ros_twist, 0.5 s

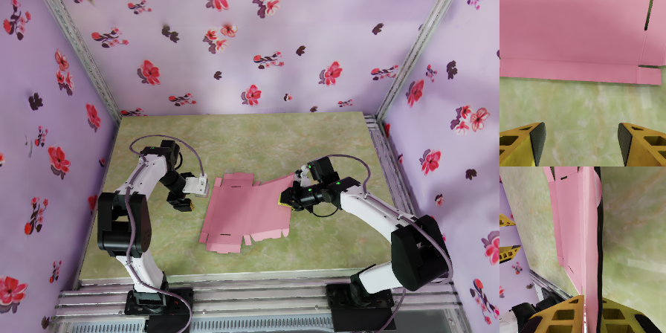R 269 -78 132, 14 73 -67, -14 -66 -74, 2. L 303 214 100, -7 -38 -92, -99 15 2, 55. Camera -150 43 986, 55 -2 -84, -3 -100 1

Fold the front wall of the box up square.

right_twist: {linear: {x: -0.004, y: -0.023, z: -0.069}, angular: {x: 0.09, y: -0.02, z: -0.01}}
right_gripper: {position: 0.000}
left_twist: {linear: {x: 0.000, y: -0.001, z: 0.001}, angular: {x: 0.00, y: 0.01, z: 0.00}}
left_gripper: {position: 0.056}
